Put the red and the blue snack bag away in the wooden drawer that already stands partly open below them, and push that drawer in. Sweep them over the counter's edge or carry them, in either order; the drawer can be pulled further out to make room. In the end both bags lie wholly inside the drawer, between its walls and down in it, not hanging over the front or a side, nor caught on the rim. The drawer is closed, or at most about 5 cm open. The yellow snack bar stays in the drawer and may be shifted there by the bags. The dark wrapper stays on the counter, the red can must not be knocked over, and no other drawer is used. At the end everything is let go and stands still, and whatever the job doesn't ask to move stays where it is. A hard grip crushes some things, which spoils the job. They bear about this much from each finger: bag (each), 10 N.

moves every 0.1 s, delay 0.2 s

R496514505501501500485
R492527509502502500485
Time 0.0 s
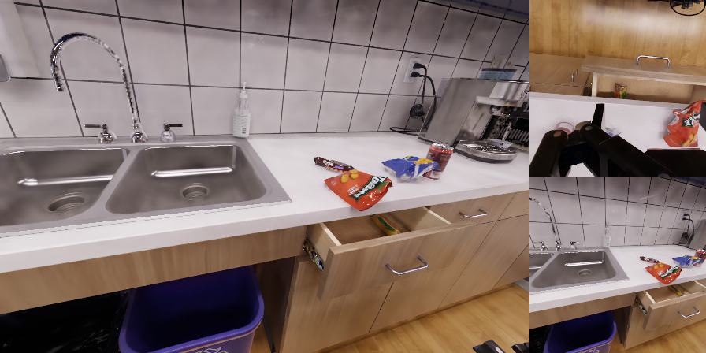C527 R620497343495600498409495460086e629419225

R488540514503502500488
R489533511502502500500
R487534512502503501486
R486535513503504501486
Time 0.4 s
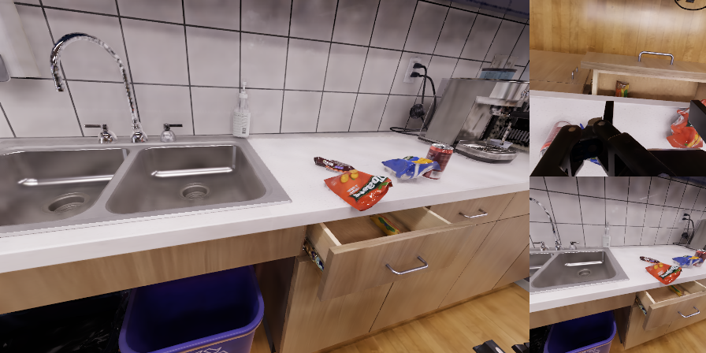C527 R619504345496600500408496460071e628418226

R484540515504504501487
R487531511503503501500
R486533511503503501485
R485534513503504501485
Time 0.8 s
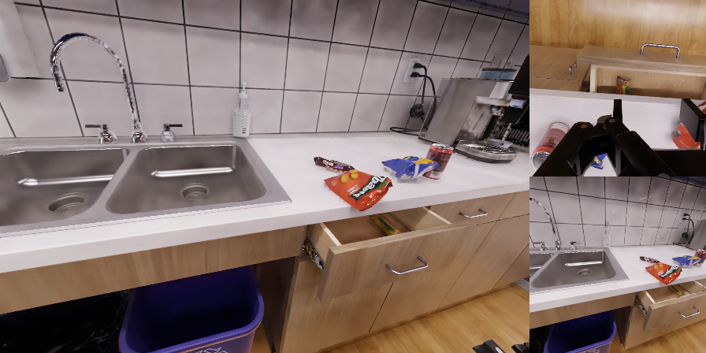C527 R616515349496600503408497461057e627417231

R484540515504504501488
R487531511503504501500
R487534512503504501486
R486535513503504501486
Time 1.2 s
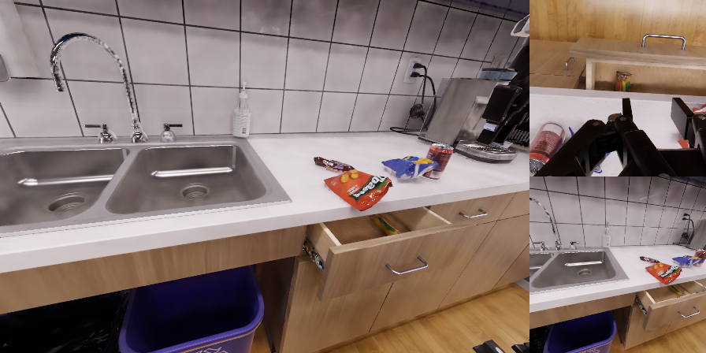C527 R612525352495600507407498463042e626417237

R484540515503504501489
R487532512502503501500
R487534512502504501484
R487536514503504501484
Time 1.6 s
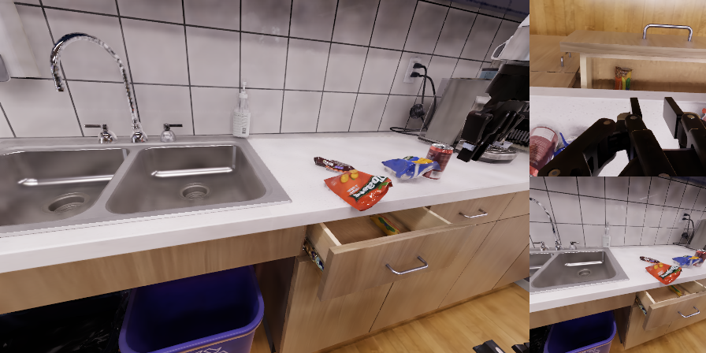C527 R609535355495599510406499465028e624416244

R486542515504505501487
R488533511503504501500
R489536511503504501488
R489538511503504501488
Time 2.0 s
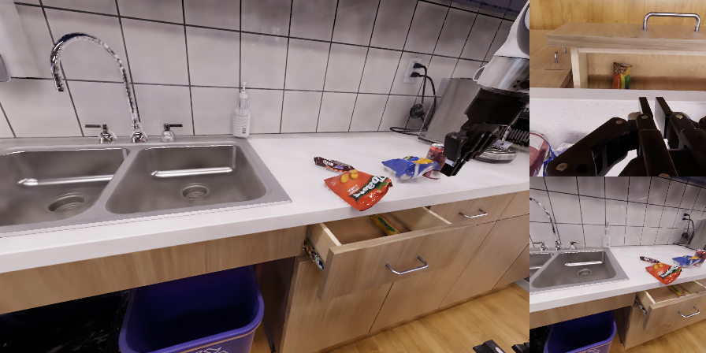C527 R606546359495599513405500468011e621417253

R490537511503503501491
R490542510502503500500
R491546510
R493536508
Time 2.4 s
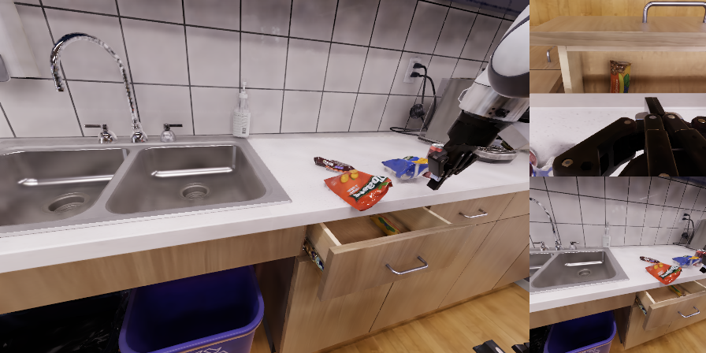C527 R603556361495599516405500470000e617419263

R495538508
R497540509
R498532509
R500537509
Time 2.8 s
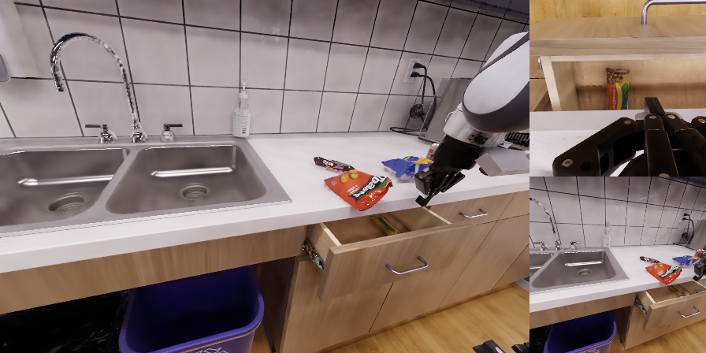C527 R601568362495599517404500472000e613422273

R501541509
R502533508
R505530496498499500500
R508526485496499499500
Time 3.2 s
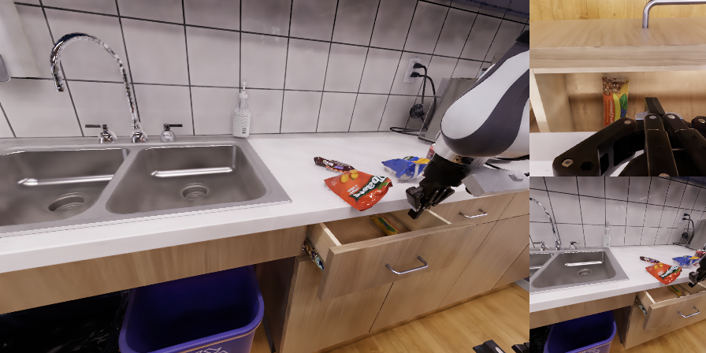C527 R601578362496599517404500472000e610426282

R512516472494499499500
R514508463492499498500
R514503461492499498500
R517501450490499498500
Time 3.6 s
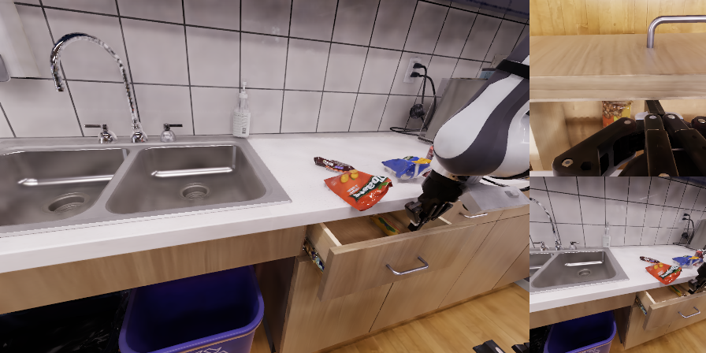C527 R602586358497599513404500472000e610430287

R518499442488499497500
R517497443488499498500
R517495440487500497500
R516494441488500498500
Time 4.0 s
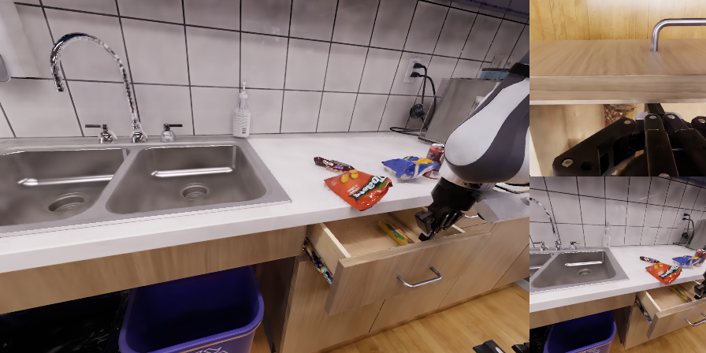C527 R605587350499600507404501471000e609429285

R515494445489501498500
R511493457491501499500
R510493462492501499500
R508493466493501499500
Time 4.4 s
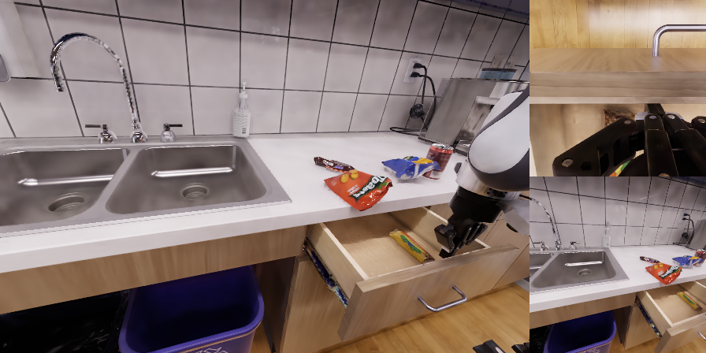C527 R609588337501600498404501470000e610426281

R507493469494501499500
R506493470494501499500
R506493473494501499500
R505493474494501499500
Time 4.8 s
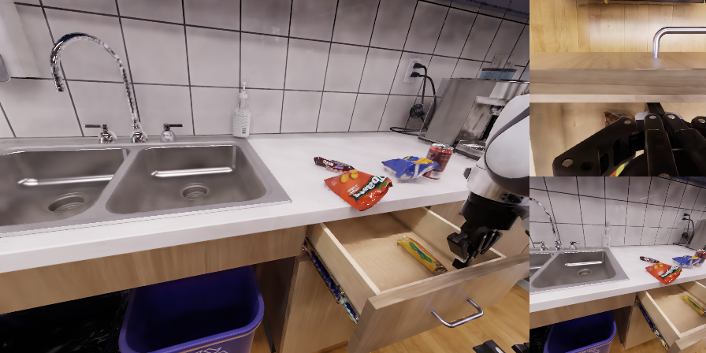C527 R612588331503600494405501470000e611425279

R505493476495501499500
R504493477495501500500
R504493477495501500500
R504493479496501500500
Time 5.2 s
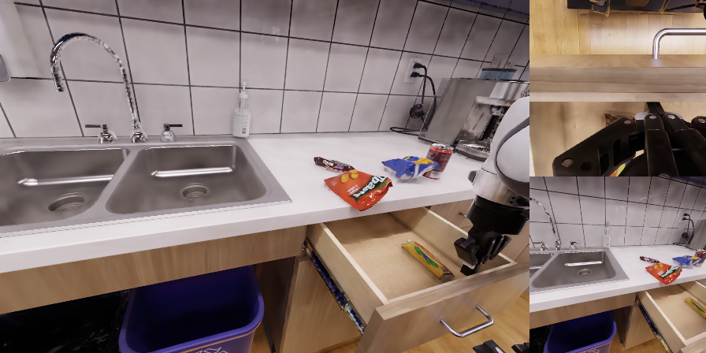C527 R613588327504600491405501470000e611424278

R503493482496501500500
R502493485497501500500
R501493486497501500500
R501493487497501500500
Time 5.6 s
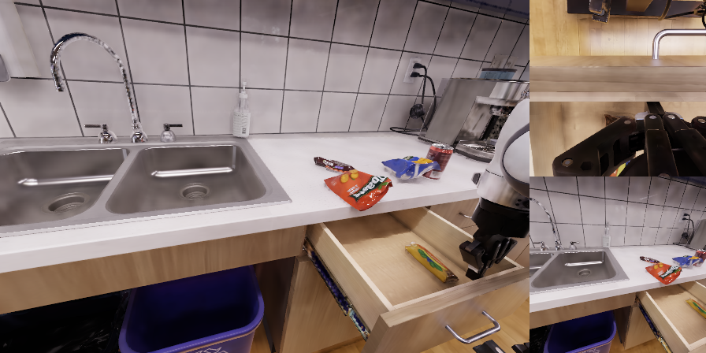C527 R613588325504599490405501470000e612424277

R501493487497501500500
R501494488
R500495491
R500497495
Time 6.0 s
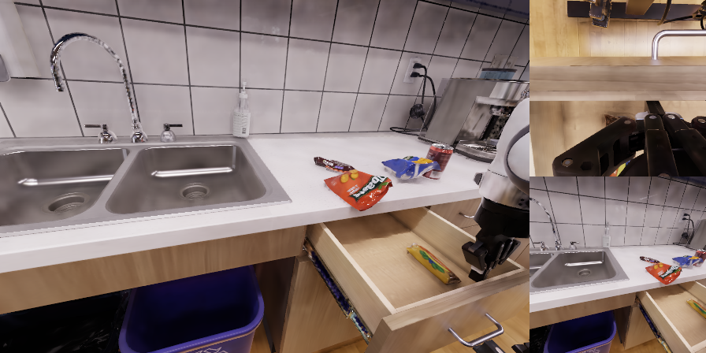C527 R614587323504599488404500471000e612423276

hold
hold
R500501503
R500502503
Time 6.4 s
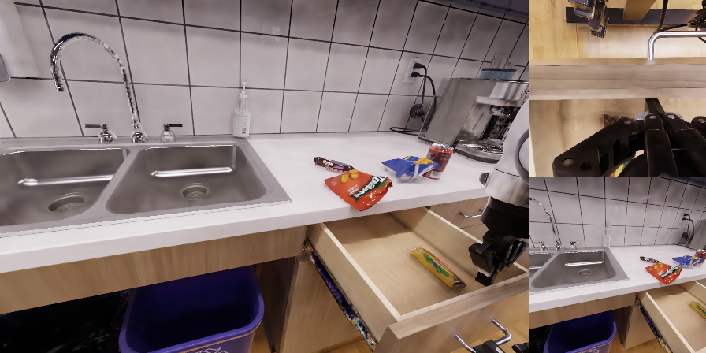C527 R614586321504599487404500471000e613422273

R500502503
R500502503
R500502503
R500502503
R500502503
R500502503
R500502503
R500502503
R500501503
R500501503
R500501503
R500500503
R499500502
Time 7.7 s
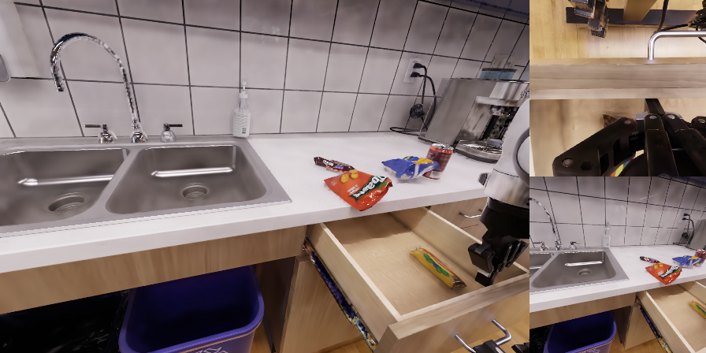C527 R614586321504599487404500471000e613422274

hold
hold
hold
hold
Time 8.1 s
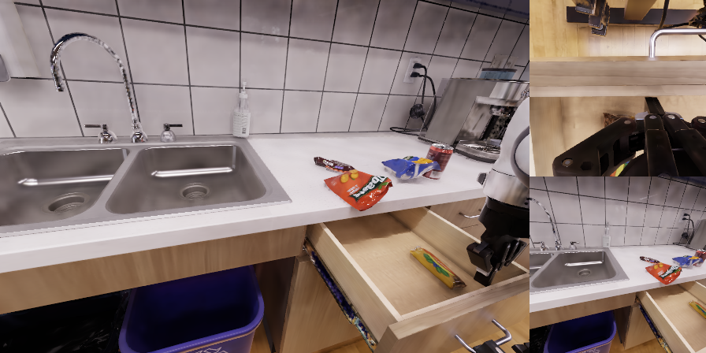C527 R614586322504599487404500471000e613422274

R494479510501498500500
R488458520502497501500
R480440528503496501500
R475427532503495502500
R469425531503495503514
R464429530503494503510
